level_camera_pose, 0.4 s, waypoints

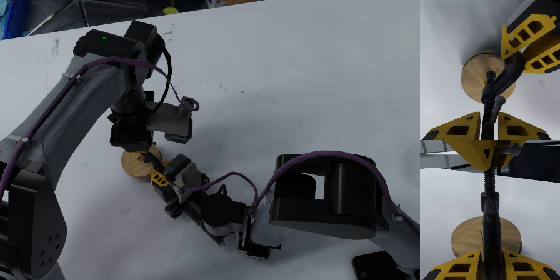R -98 750 306, -71 7 70, 70 2 72, 13. L -127 678 336, 2 100 -2, -2 -2 -100, 10. Camera 806, 0 90 44, 100 0 0
R476687327429507570570502572013 L468669334502600498498498400010

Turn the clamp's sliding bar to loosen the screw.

R476690326429510569570500572000 L468669334502600497577497436006
